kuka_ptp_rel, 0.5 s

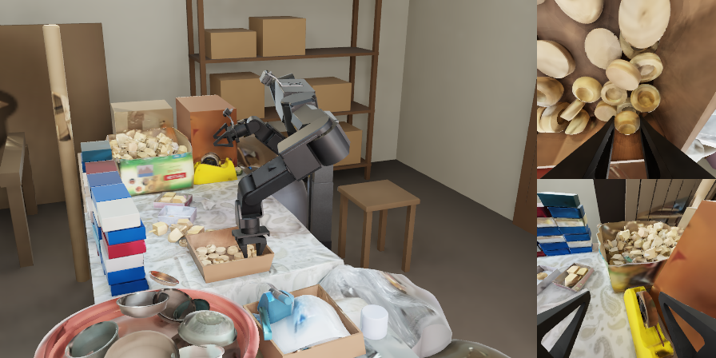R joints 18 5 -2 -149 -3 -2 63, 400 -215 196, 93 0 -37, 1 -100 3, 99. L joints 78 -94 -111 98 24 -55 -30, 302 536 38, -4 11 -99, -98 -17 2, 33. Torso joints 100. Base. Camera 389 1968 816, -9 -94 -34, -100 9 0

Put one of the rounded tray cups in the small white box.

L: PTP_REL {A1 4.01, A2 -2.67, A3 8.11, A4 3.86, A5 14.04, A6 -8.90, A7 -15.14}
L: GRIP(26.7)
